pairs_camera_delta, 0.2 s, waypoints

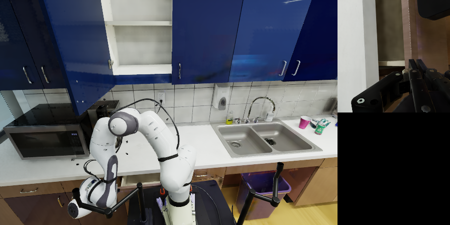R -335 512 1027, 29 21 94, 5 97 -23, 6. Camera 1120, 0 -88 -47

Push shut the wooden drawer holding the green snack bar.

position x=+1 y=+72 z=+35 rotation rx=+10.6 ry=+9.3 rz=-2.5 grip=-6
